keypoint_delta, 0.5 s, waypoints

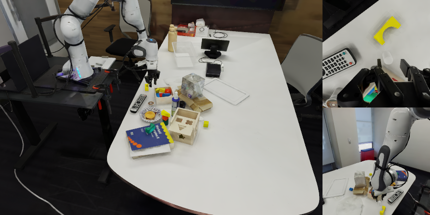R -63 889 1380, 0 100 -1, 70 1 71, 45. Camera 955, 0 63 78, 100 0 0

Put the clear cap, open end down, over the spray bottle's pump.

R502519499497499497503500504
